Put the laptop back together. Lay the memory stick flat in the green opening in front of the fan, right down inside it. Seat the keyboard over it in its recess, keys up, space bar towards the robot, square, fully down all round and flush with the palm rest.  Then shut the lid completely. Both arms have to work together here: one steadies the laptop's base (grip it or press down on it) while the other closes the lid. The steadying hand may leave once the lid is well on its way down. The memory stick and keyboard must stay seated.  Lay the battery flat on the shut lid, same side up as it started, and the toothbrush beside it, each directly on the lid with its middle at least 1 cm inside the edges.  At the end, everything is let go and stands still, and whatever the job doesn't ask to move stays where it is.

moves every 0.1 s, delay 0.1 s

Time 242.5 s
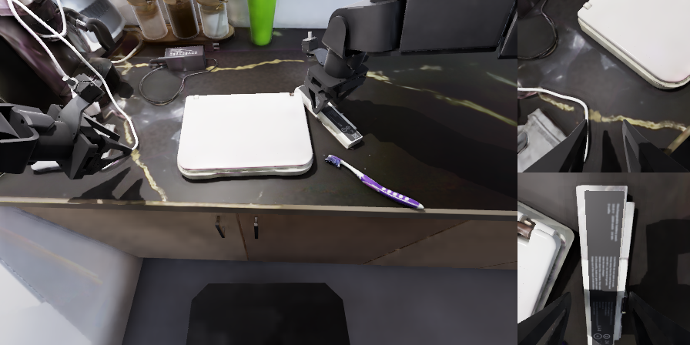C561 R540598346499600501586501552058e595513304 L439588311535578551572513432035e370516240

R501513502
R501510502
R500507502
R500505502
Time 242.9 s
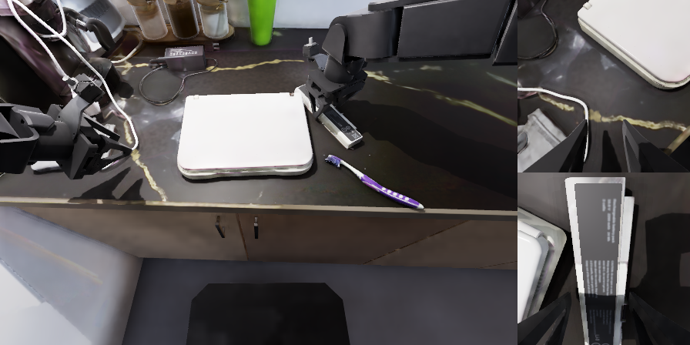C561 R541601346499600500586501551058e595514305 L439588311535578551572513432035e370516240

R500505503
R500505502
R500505502
R499504500
R500502501
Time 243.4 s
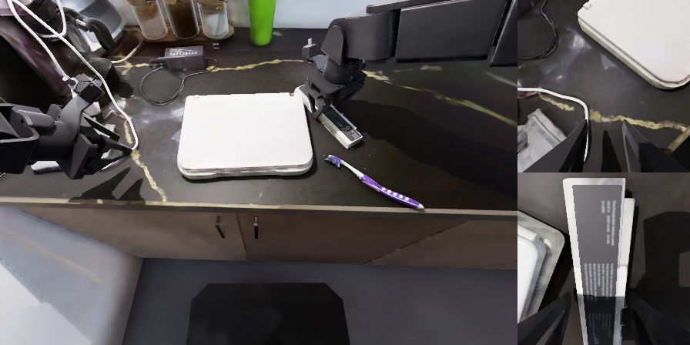C561 R541602346500600500586500551058e595515305 L439588311535578551572513432035e370516240

hold
hold
hold
hold
R500500500500501500460
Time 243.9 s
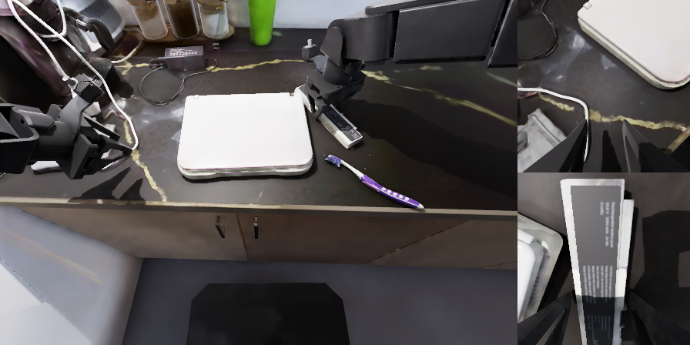C561 R541602347500600501586500551058e594515305 L439588311535578551572513432035e370516240

R500500500500501500460
R499500500500500500460
R499500500500500500460
R499500500500500500460
